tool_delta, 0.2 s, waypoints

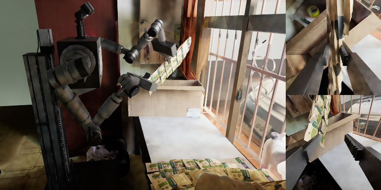R 55 352 1161, 47 32 83, 81 22 -54, 44. L 166 274 1395, 26 83 50, 74 17 -65, 17. Camera 717, 0 34 94, 100 0 0

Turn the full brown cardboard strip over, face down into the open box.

R481524462499499500501 L515486513489488512485
